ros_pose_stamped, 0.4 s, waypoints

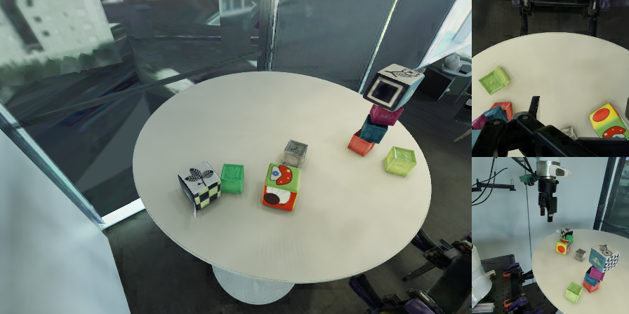R 357 13 319, -5 -3 -100, -6 100 -2, 87. Camera 316 435 504, 58 -37 -72, -55 -84 -1
pose: {position: {x: 0.3565, y: 0.0135, z: 0.3190}, orientation: {x: 0.029, y: -0.999, z: 0.013, w: 0.023}}
gripper: {position: 0.0872}

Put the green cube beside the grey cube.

pose: {position: {x: 0.3967, y: 0.0470, z: 0.2928}, orientation: {x: 0.089, y: -0.996, z: 0.010, w: 0.009}}
